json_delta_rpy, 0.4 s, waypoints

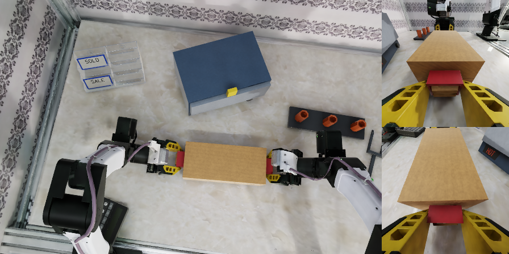R 320 -137 42, -1 78 -63, 100 0 -1, 46. L 308 137 36, 2 -97 -25, -100 -2 1, 46. Camera 188 83 946, 24 3 -97, 13 -99 0

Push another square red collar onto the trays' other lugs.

{"right": {"position": {"x": -5.3, "y": -1.3, "z": 0.5}, "rotation": {"roll": -1.4, "pitch": -0.2, "yaw": 0.4}, "grip": 0.00}, "left": {"position": {"x": -1.4, "y": 1.4, "z": 1.4}, "rotation": {"roll": 1.4, "pitch": 0.2, "yaw": 0.3}, "grip": 0.00}}
